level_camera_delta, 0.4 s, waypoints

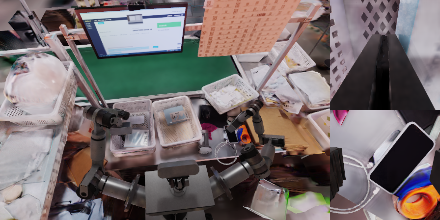R 442 1104 573, -5 98 20, 73 -10 68, 72. L -331 1157 517, -3 99 -14, 99 5 10, 0. Camera 1290, -2 84 55, 100 3 0

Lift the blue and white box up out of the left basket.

R500500500500500500500 L536500503500500497500
